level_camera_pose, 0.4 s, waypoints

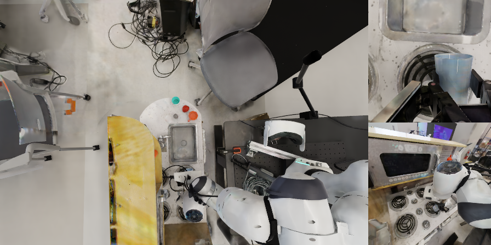R 28 1025 -243, -3 97 25, 99 0 12, 45. Camera 1078, 0 100 6, 100 0 0
R507756189497597525599500512045

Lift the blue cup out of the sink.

R505758189497597525599500512005
